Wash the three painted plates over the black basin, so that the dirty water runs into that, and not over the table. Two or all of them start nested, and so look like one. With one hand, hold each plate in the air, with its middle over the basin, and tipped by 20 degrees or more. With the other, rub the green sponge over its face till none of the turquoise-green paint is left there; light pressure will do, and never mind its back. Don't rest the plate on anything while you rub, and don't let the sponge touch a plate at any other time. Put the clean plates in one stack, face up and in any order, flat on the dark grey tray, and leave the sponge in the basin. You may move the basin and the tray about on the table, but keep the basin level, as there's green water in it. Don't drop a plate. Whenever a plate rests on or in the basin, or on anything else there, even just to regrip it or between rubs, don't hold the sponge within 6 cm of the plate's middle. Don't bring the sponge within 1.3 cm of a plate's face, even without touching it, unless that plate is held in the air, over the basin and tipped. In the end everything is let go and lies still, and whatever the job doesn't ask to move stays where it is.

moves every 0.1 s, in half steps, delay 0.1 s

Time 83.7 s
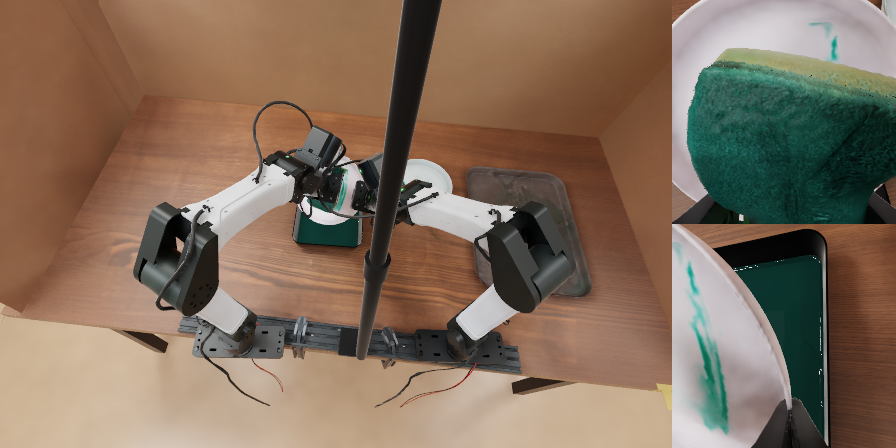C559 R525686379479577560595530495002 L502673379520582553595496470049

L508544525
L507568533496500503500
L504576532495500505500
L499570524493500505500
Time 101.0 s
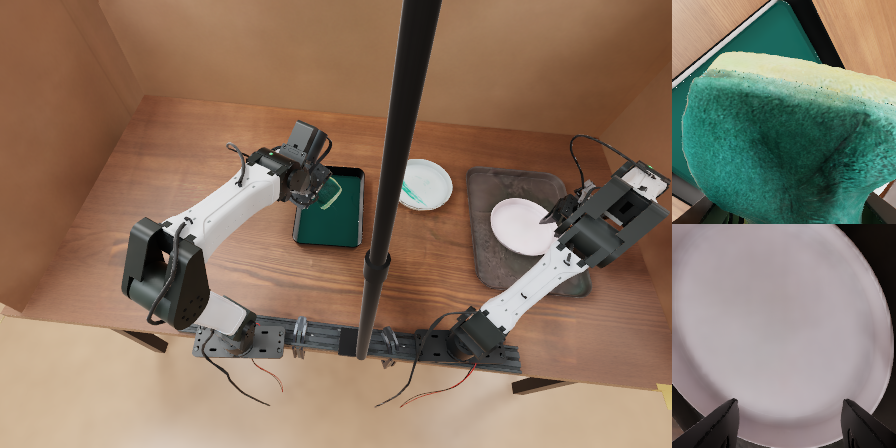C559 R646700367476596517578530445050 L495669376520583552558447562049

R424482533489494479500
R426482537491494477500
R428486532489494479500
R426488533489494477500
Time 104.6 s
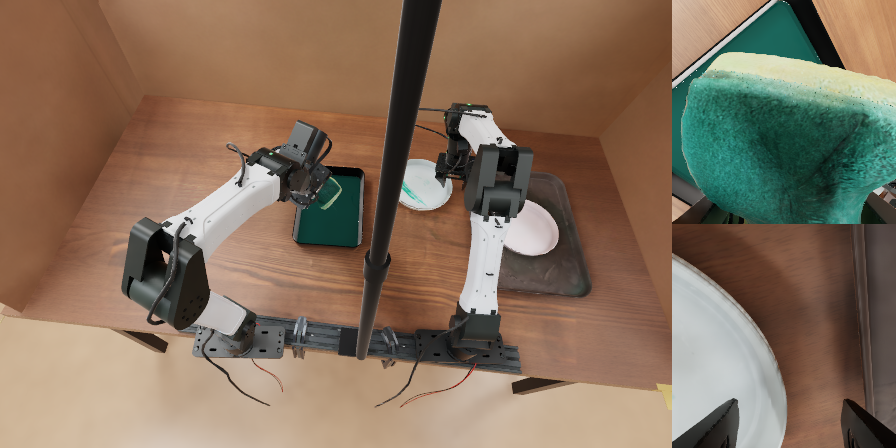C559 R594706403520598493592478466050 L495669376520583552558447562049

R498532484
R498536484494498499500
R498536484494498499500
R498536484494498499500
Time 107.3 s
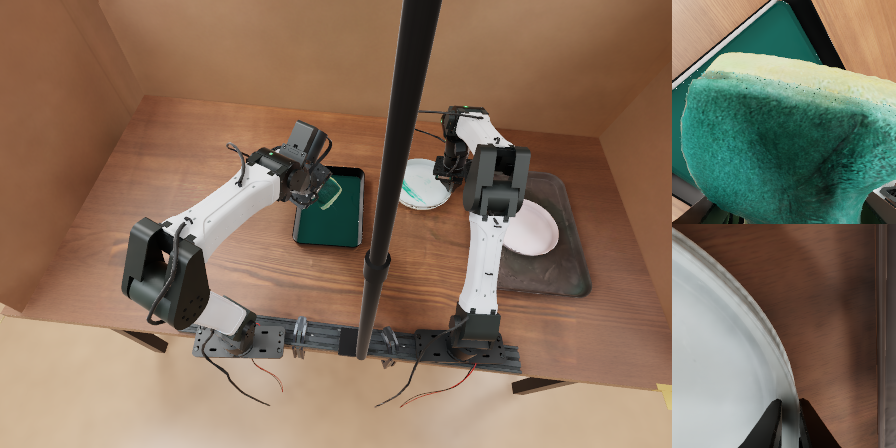C559 R592706402517598490593481467008 L495669376519583552560448561049

R494390517525500547492 L512508502510540525500
R486378516531498548493 L514510502510546529500
R457382510540496539495 L514512502510546529500
R434394501543492530500 L514510502510546529500
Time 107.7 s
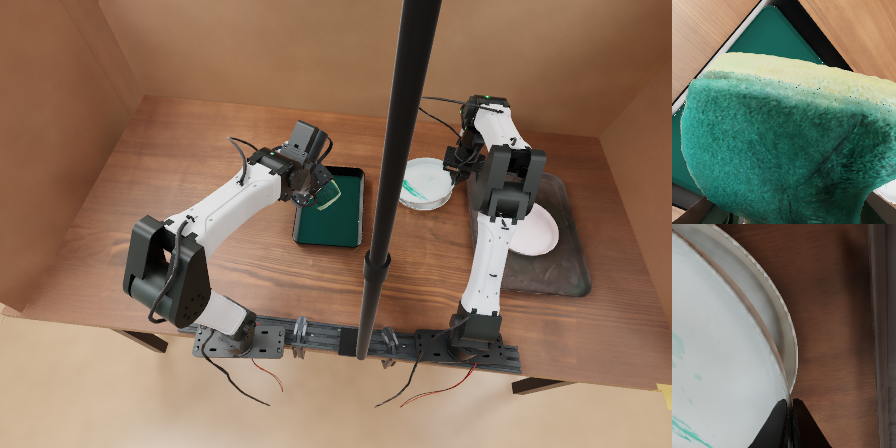C559 R591697402497600497594502465003 L495670377519583553575453547049

R436416489534494524500 L516508500510538525500
R420436479529492518500 L516508498509536523500
R410450478530492514500 L518506498509534521500
R403452469530494512498 L516508498509534521500
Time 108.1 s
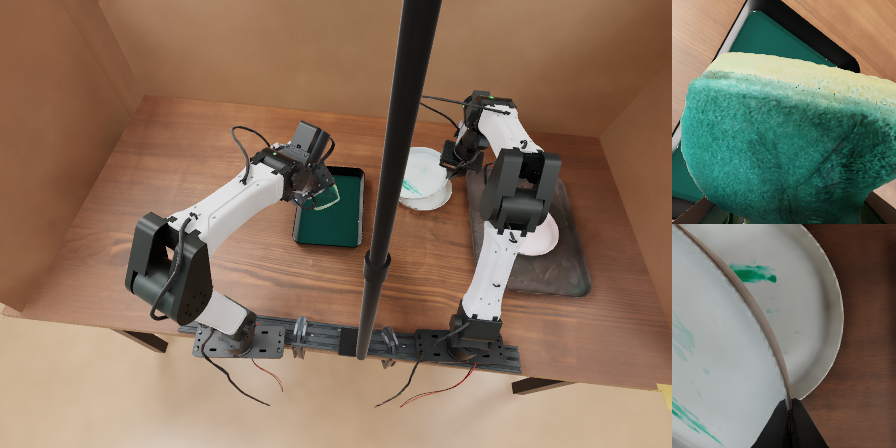C559 R581692399491599511595512470002 L496670378519583553586460532049

R426448478526498511498 L514508498506528517500
R430446477526500511498 L514510496504528518500
R430450479528500510498 L516510496504530518500
R417452469528498510498 L518510496507532519500
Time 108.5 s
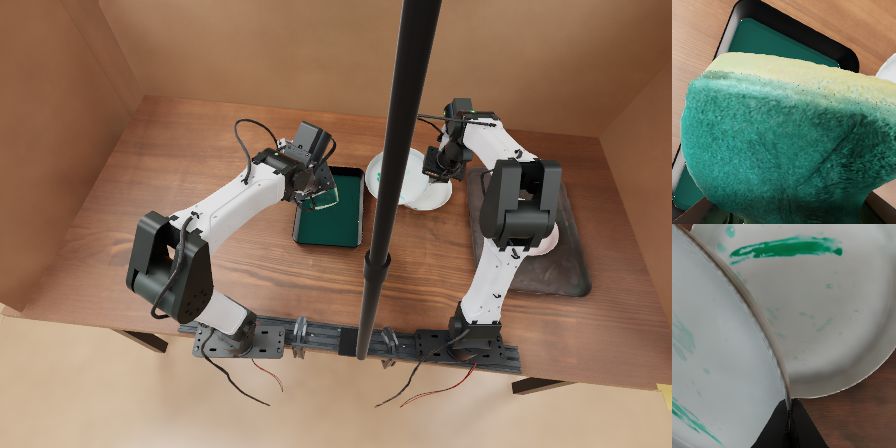C559 R569690395488597522595517475002 L497671378518583553592466520049

R434452479523500509498 L518508496506528515500
R436456479525500509498 L516508498506528517500
R434462479527502508498 L516510496506530517500
R421464469527500506498 L518510496507532519500
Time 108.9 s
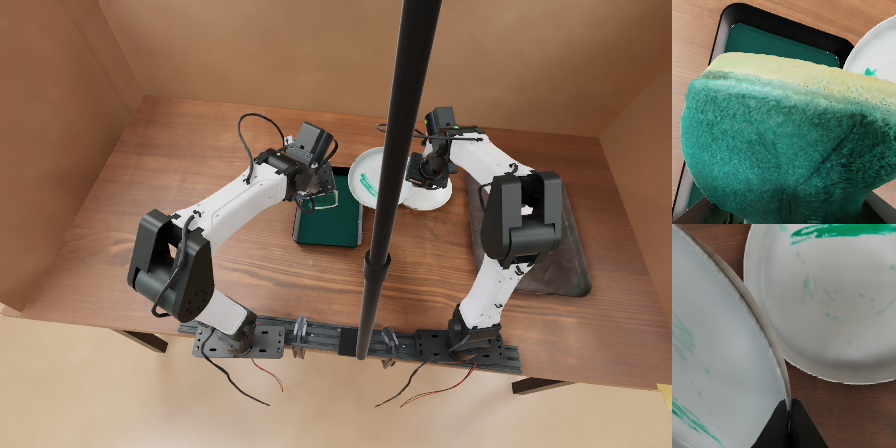C559 R557689391485594532596522481002 L497671378519582553596473509049

R440460478523502507498 L516510496504528516500
R445462479525502507498 L516512496504528518500
R443466482527504506498 L516510496506530517500
R427468472529500506498 L518508498507532519500
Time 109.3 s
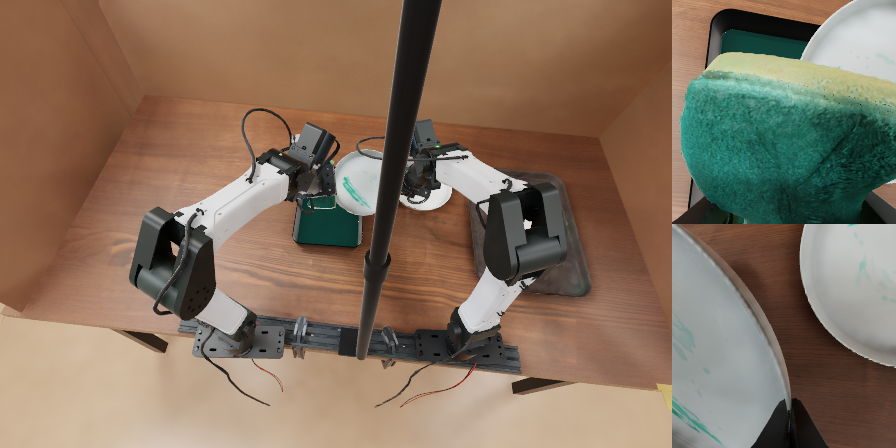C559 R545689387483590541596524486002 L498672379519583553598480497049

R445466479523502507498 L516508496506528515500
R455466482521504505498 L516510496504526516500
R460466489523506505498 L516508496506524515500
R456464488523504507498 L516508496504524514500
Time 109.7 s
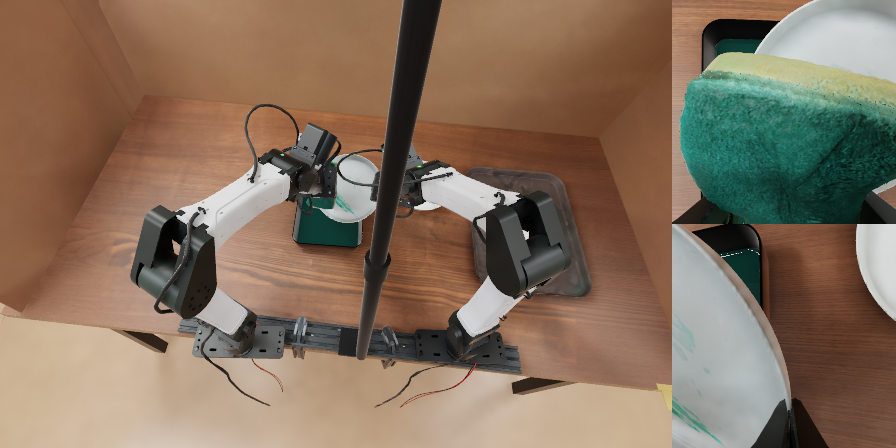C559 R535690383482585549596526491002 L499672379519583553598487486049

R462464489521504507498 L516506496504522512500
R473464494519504507498 L514506496503520510500
R481464497515504506498 L516504496503516508500
R484462498515504506498 L516504496503516508500
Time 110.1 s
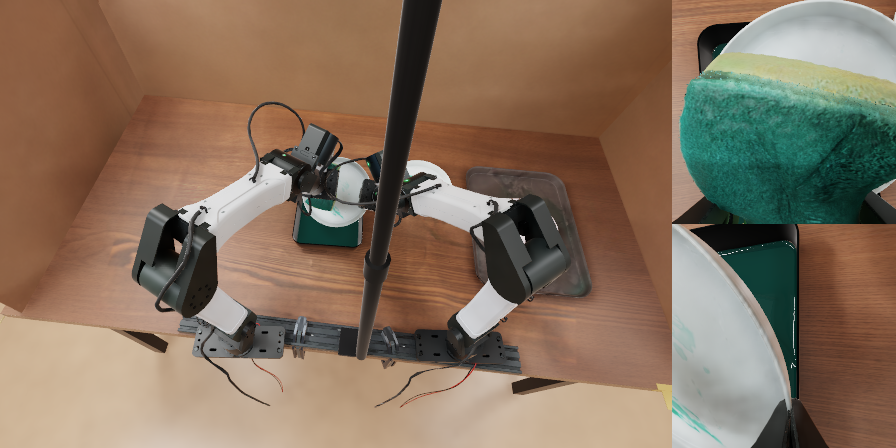C559 R529690380481583553596526493002 L499673379518583553597492479049

R484460500515504506498 L516504496503514506500
R484462500515502508498 L514504498503512506500
R484462500515502508498 L514504498503512506500
R484462500513502508498 L514504496503512506500
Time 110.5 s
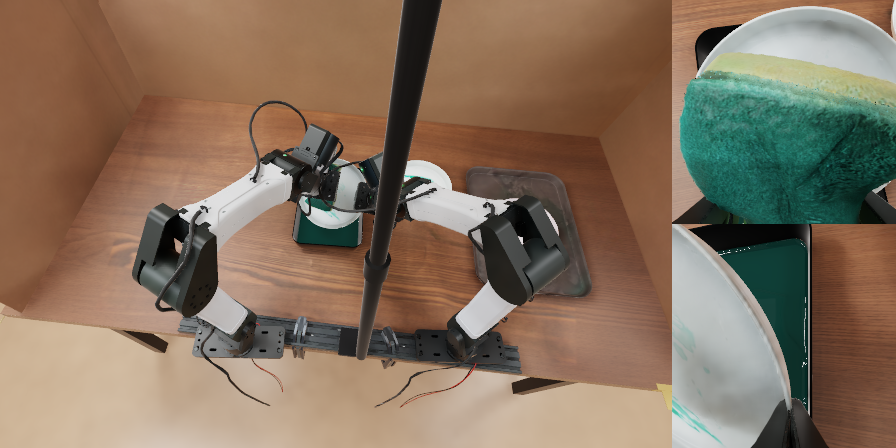C559 R526690379481581556596526494002 L500673379518583553597495475049

R486462500513502508498 L516502496503512504500
R490462503511502509498 L514502496502510502500
R496462503511504507498 L514502496502508502500
R497462505509502507498 L514502496502508502500
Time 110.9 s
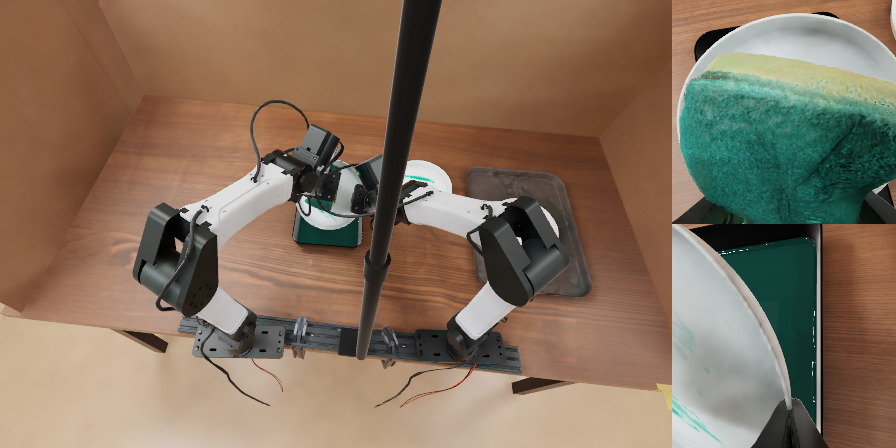C559 R525690379481580557596526494002 L500673379518583553596496473049

R497462505509502507498 L514504496500506500500
R499462504509502509498 L509504495
R499462506509502509498 L506506497
R499468504507502507498 L504504497
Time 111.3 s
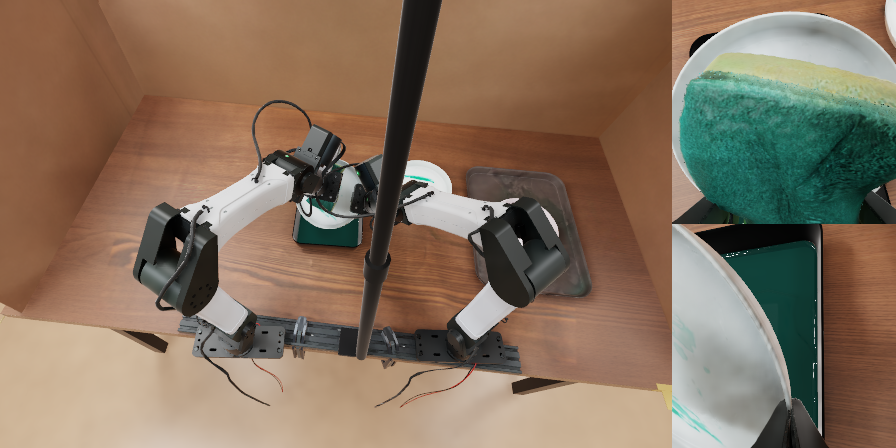C559 R525688379480578559596528494002 L501673379519582554596497471049

R499482504505502503498 L504504497
R499492504 L502504498
R498494502 L502504498
R498494502 L502502498
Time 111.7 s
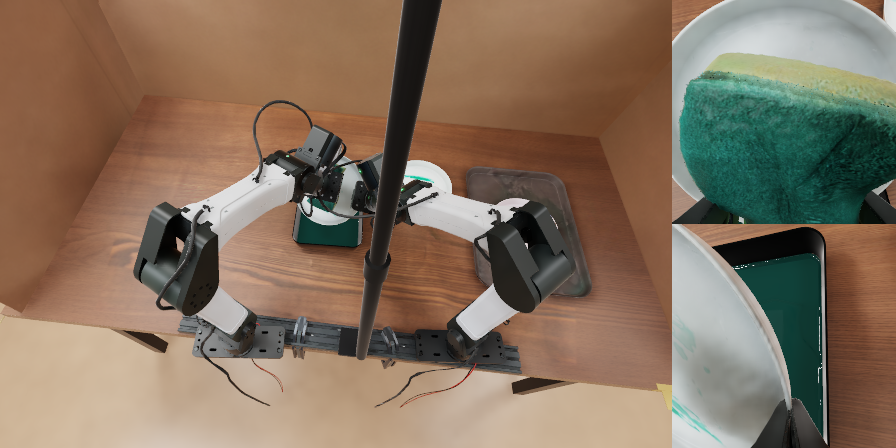C559 R525686379480577560595529494002 L501673379519582553596497471049

R498494502
R498494502
R498494502
R498494502
R498496502
R498496502
R498496502
R498496502
R498496502
R498496502
R498496502
R498496502
R498496502
R498496502
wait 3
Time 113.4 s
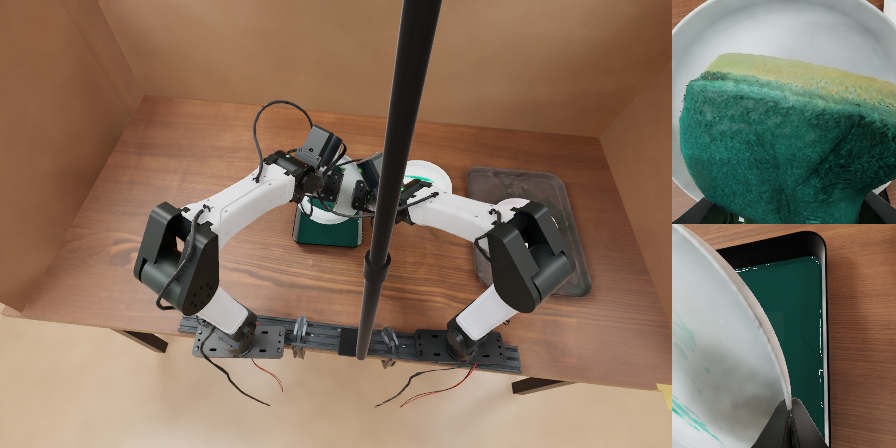C559 R525685379480577561595530494002 L501673379519582553596497471049

hold
L501512506500500502500
L502524514499498504500
L506544525497498506500
L507556533497496508500
L505550534499496506500
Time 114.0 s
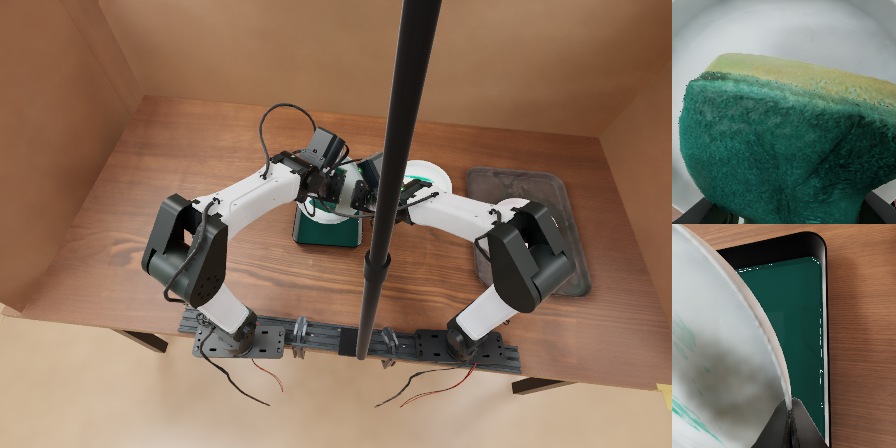C559 R525685379480577561595530494002 L503680381518584551596498471049

L500540532501496506500
L496524527503496504500
L493518525505496503500
L482510519500492500500
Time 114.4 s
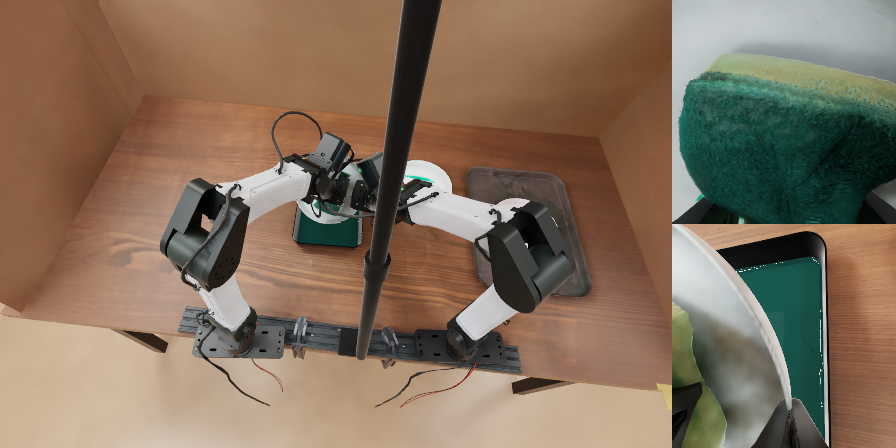C559 R525685380481577561595529494002 L505686384517585550596498471049

L469510510492488499500
R495502497 L486510500488488490500
R496500499 L507508493487488482500
R496500499 L517500506492486475500
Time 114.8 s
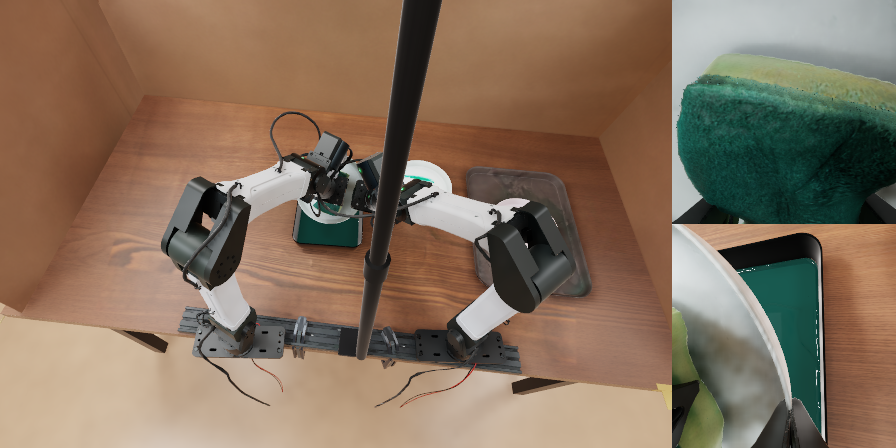C559 R525685379481577561596529493002 L505686384518586548596495473049

R496500499 L518492516498486472500
R496500499 L503490524503484475500
R494500499 L482490527505480479500
R494500497 L456504516505472489500
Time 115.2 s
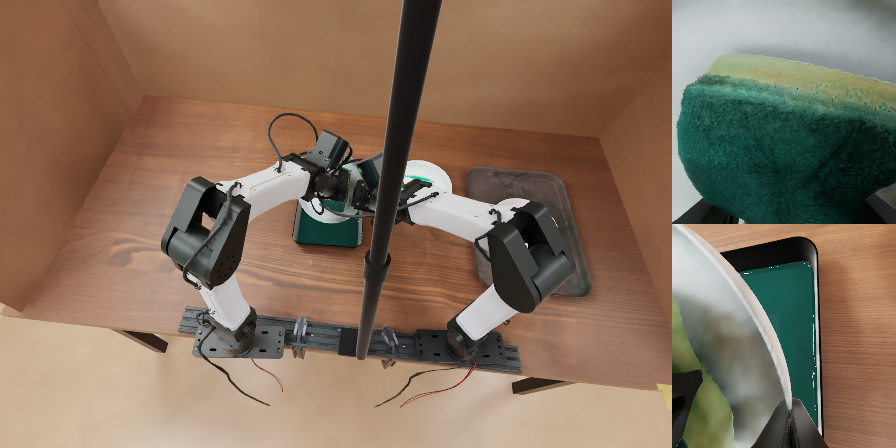C559 R526685380482577562596528493002 L507685387525583550596484479049

R494502497 L438512503506468497500
R494502497 L448516489501464506500
R495502497 L461522479498458514500
L478516489492458515500
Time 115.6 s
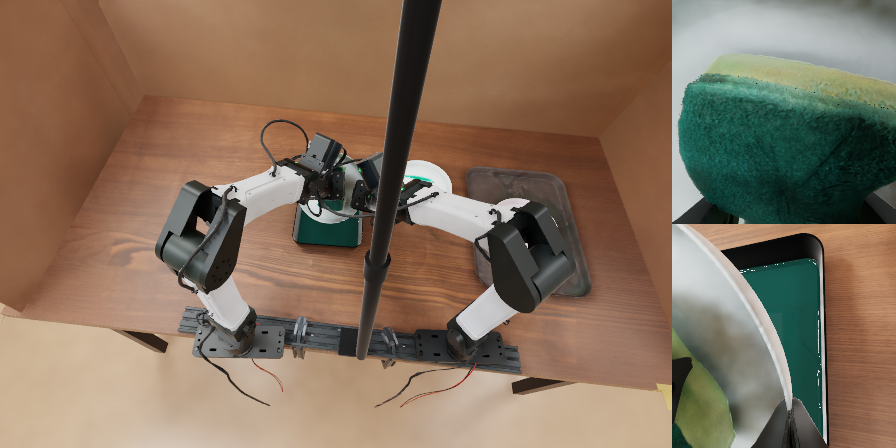C559 R525685379480577561595529494002 L504686386520582554598481491049

L490508499488460516500
R504500501 L498486529489466506500
R505500503 L502470546492470497500
L496472545494476487500
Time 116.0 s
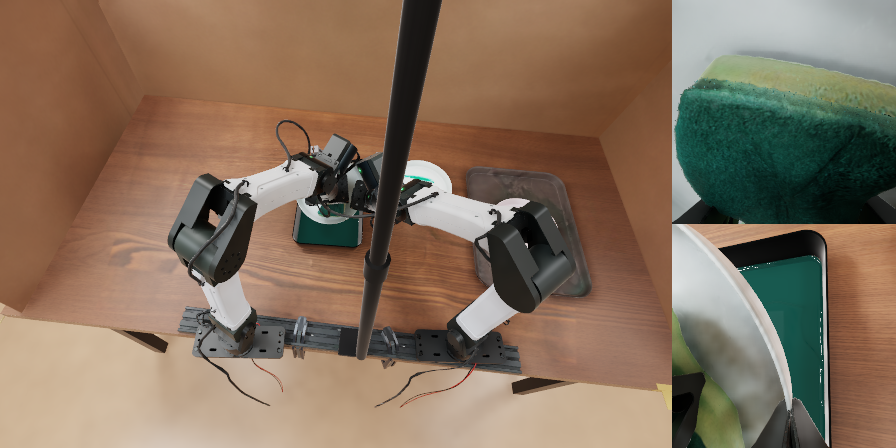C559 R525685380480577561595530493002 L504687384507589545599489506049

L493480535497480478500
L470498516498484470500
L454510502500486468500
L464514487503486467500
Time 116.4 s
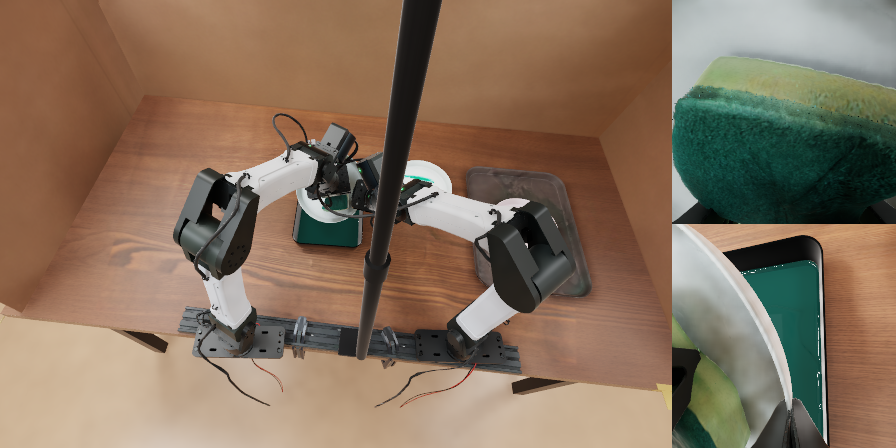C559 R525685380481577562595529493002 L505686386519588544596475510049

L479516477504484471500
L510508484505482477500
L530498496503480481500
L524486513504476485500
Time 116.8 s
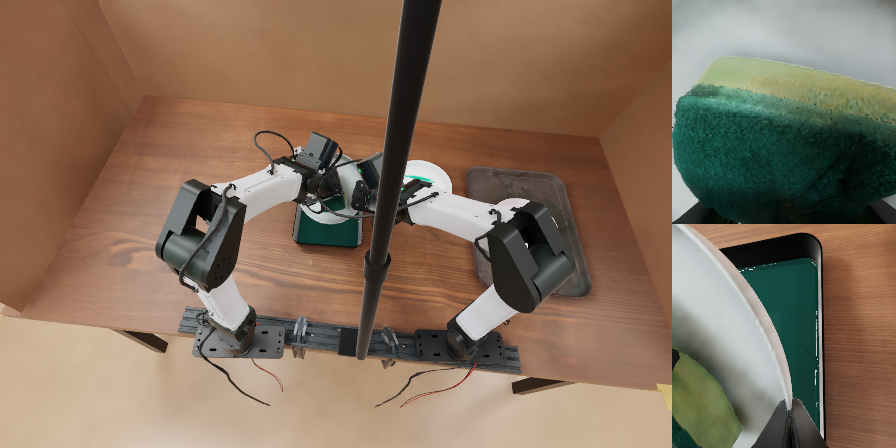C559 R526685380482577561596527494002 L504686386525583550591462517049

R496500499 L517480522505474491500
R494500499 L487488522502468498500
R494500499 L467494521500466502500
R496502499 L460504504495466505500
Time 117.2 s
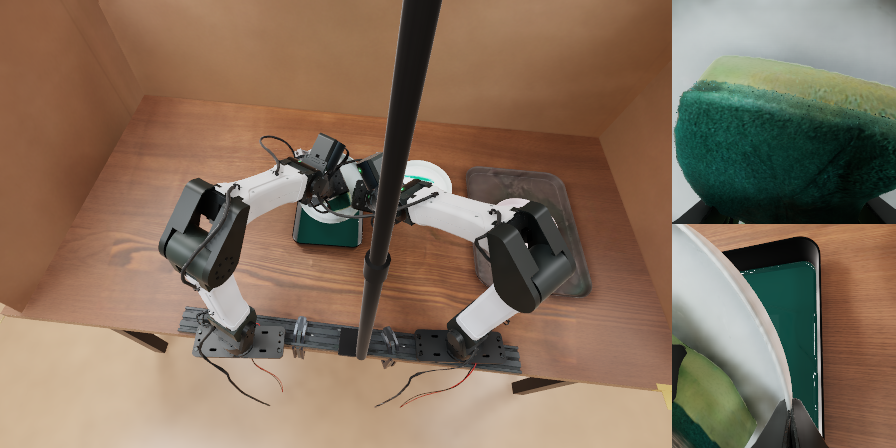C559 R525685380481577561596528494002 L505686386521583551588461527049

L458512490491464509500
L479512491485466508500
R505500503 L499508494483468506500
R509498505 L515490520486474498500
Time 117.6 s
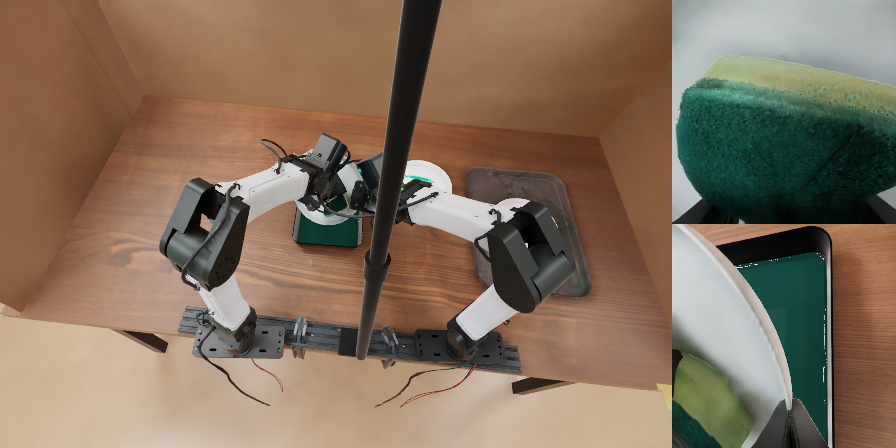C559 R524686379478577560595531495002 L502688383512588545584467543049

R509498505 L521476537488480490500
R506500503 L518474544495484478500
L518472544500488472500
L487490524505488467500
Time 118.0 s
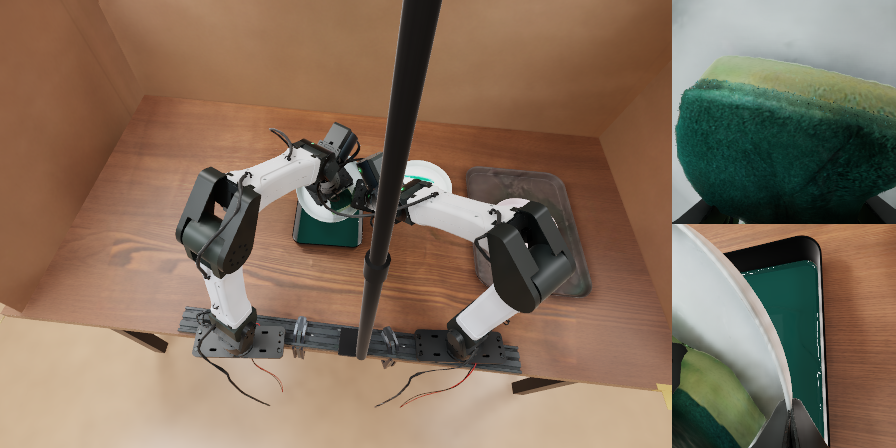C559 R525685380481576562595530492002 L506685386514591540580466550049

R499502496 L463504509511488464500
R495502495498494498498 L453520480514484470500
R495502495498494498498 L451528465511478478500
L478524471506474487500
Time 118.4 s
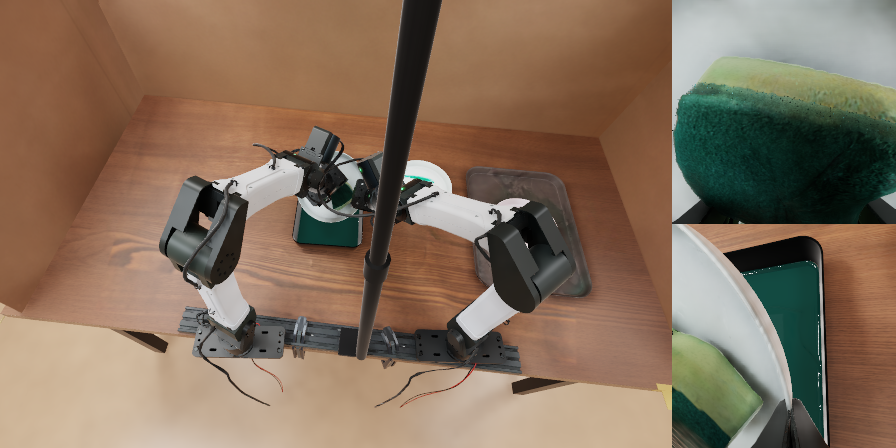C559 R525686379480577560595529494002 L505686386530581550568445548049

L501516482503472494500
R503496504 L508498511500468500500
R501496504 L510482529497468505500
R498498502 L498480541491466505500
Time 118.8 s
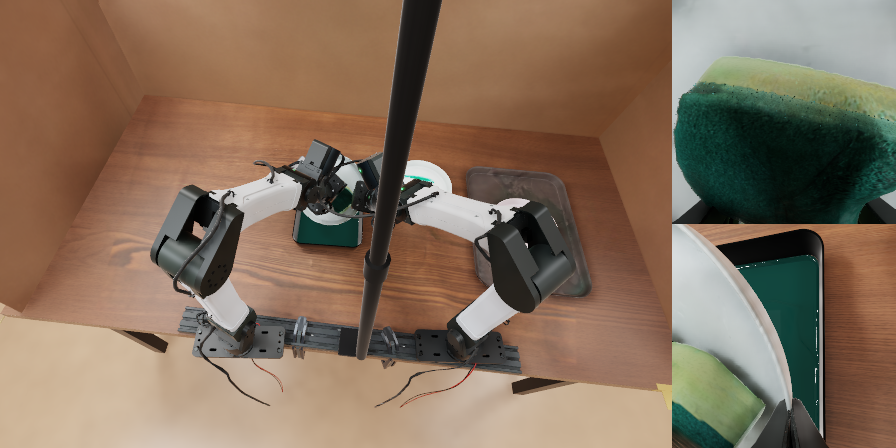C559 R525686379481577560596528495002 L505687384525582551562446557049

R498496502 L490476544491466505500
L473488524488468502500
L460500506488468502500
L468512490486472498500
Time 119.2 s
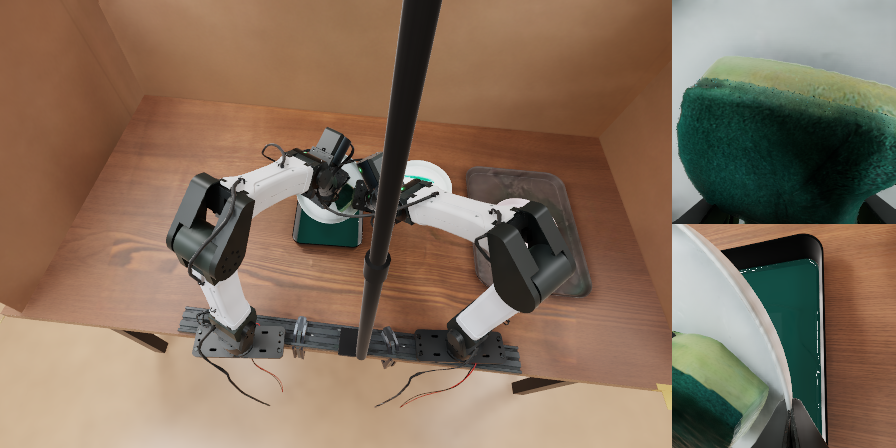C559 R525685379480577560595530494002 L505686385518588545556454569049

L477518483483474494500
R505498503 L497506496486478488500
R505496505 L514494510489482481500
R503496506 L503474504496492488500
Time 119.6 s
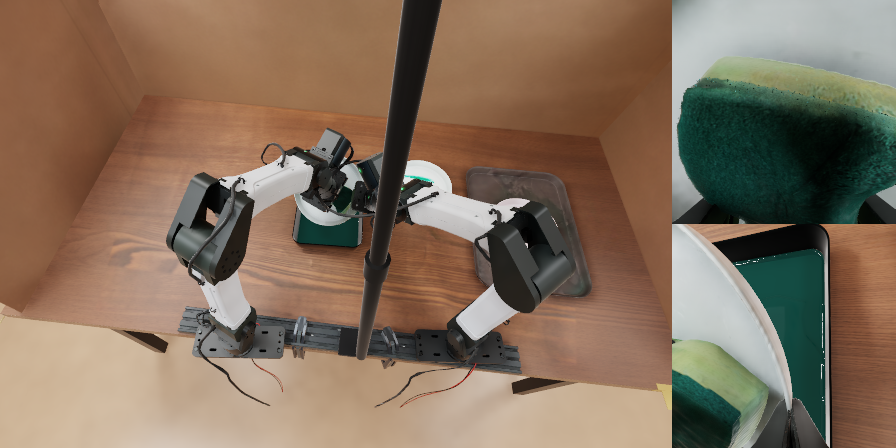C559 R524686379479578559595530495002 L505687383517590540548457576049

R503496506 L489454495505500495500
R501498504 L465426481514510502500
L452396472523518505500
R506506497 L440394472525520507500
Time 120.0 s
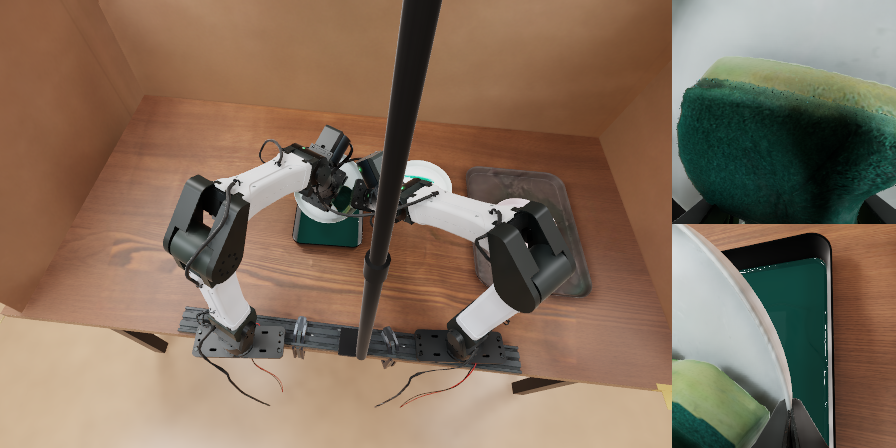C559 R524685380479576561595531495002 L503680380520589541550455574049

R508508497 L432414475522520511500
R506508497 L447458483514512510500
R506508497 L466486491507508509500
R506508497 L479500495503504506500
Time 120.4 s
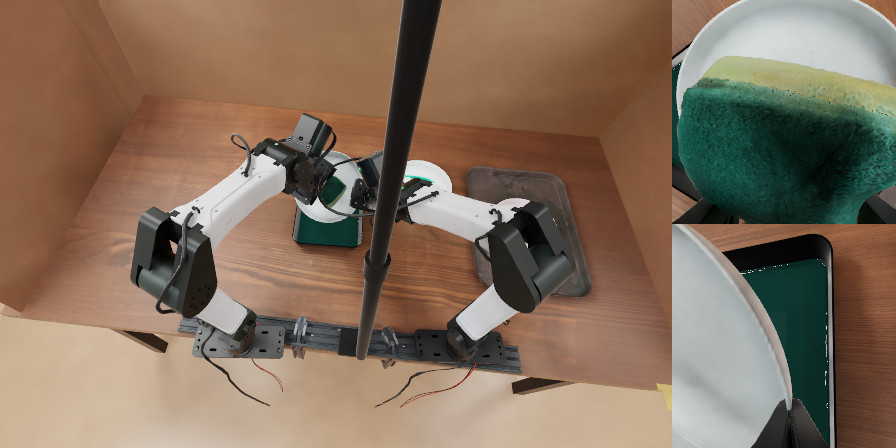C559 R524684380479576561595531495002 L497669377521585547557450565049

R506508497 L479502497
R506508497 L479502497
R506506497 L481500497
R506506497 L486496498
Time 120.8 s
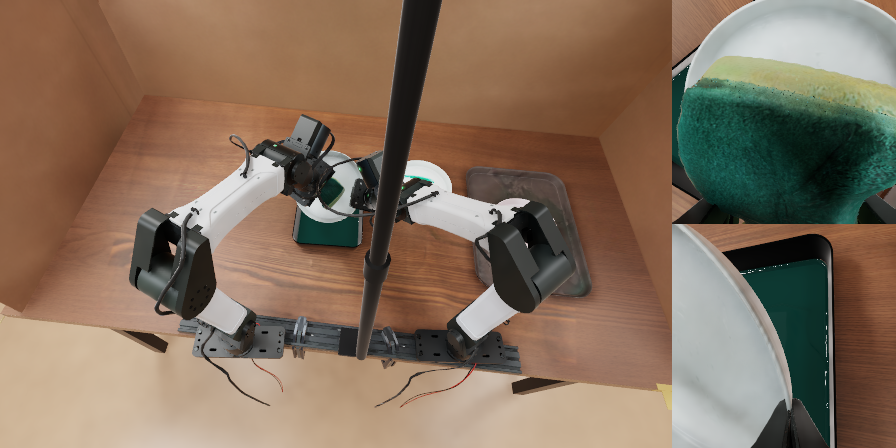C559 R524684380479576561595531495002 L496670376520586547559451565049

R506506497 L492492499
R506506497 L494496501
R504506497
R504506497
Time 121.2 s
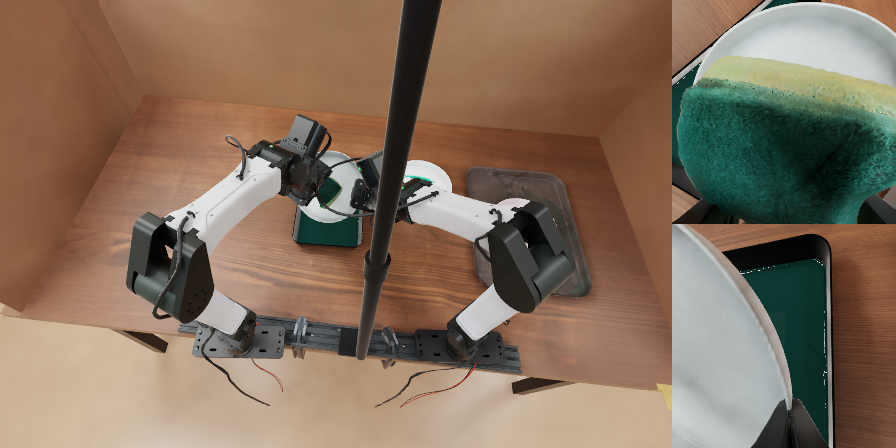C559 R524685380479577561595530495002 L495669376521585548558450564049

R504506497
R504506497
R504506497
R502504498
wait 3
R518502498498502502498
R534504495496502503498
R557502492495504505498
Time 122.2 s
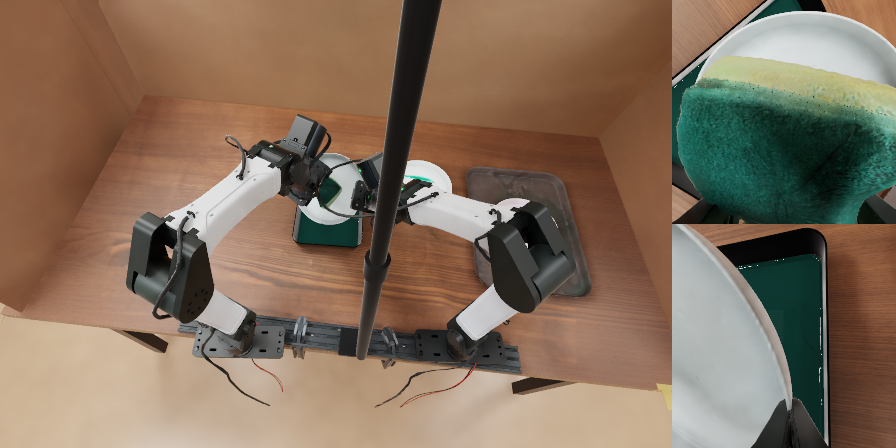C559 R526687378481578559596529493002 L495669376521585548558450564049

R574494492493506509498
R571490490493504511498
R569492488491502511498
R569496488491500511498
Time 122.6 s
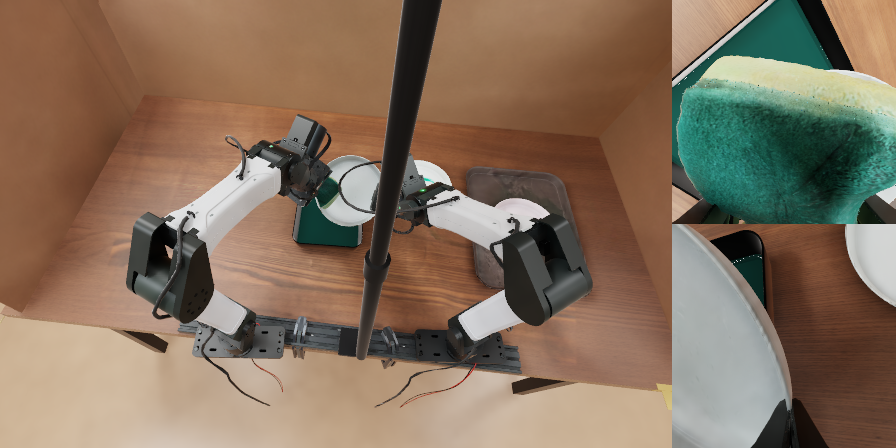C559 R540687377483581557594531484002 L495669376520585548558450564049

R571498486491498511498
R545496490495494511498
R543496490495494511498
R551498487493494511498
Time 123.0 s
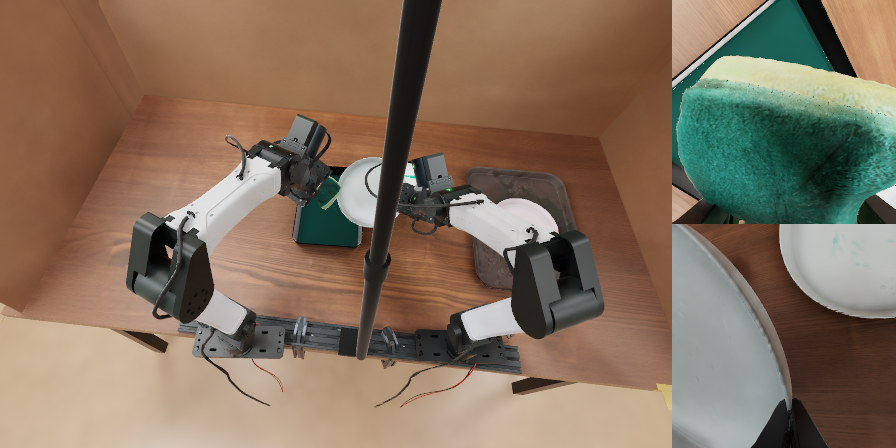C559 R552688375483583554592533479002 L495669376520585548558450564049

R568498484491498511498
R545494492495496511498
R541492492498494512498
R549496489496494513498
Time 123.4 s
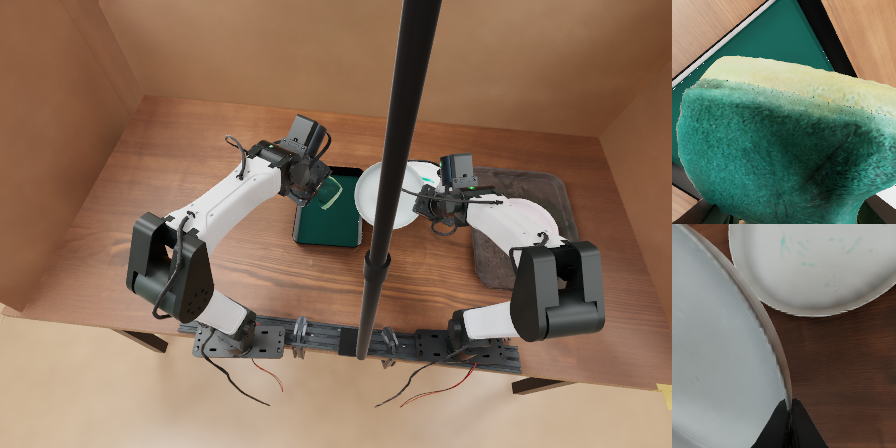C559 R564689373483585549590534473002 L495669376520585548558450564049

R567496489494496513498
R542492494497494510498
R540488498501492510498
R549488501500492512498
